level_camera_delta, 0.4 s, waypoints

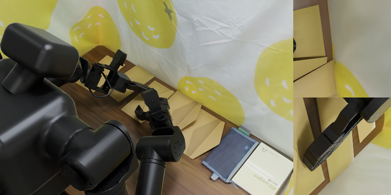R 7 1014 843, -24 52 82, 92 -16 37, 71. L 8 1035 930, 78 60 19, 43 -29 -86, 0. Camera 1056, 0 76 66, 100 0 0

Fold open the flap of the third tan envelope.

R505512534504529494499 L497507498499500502500
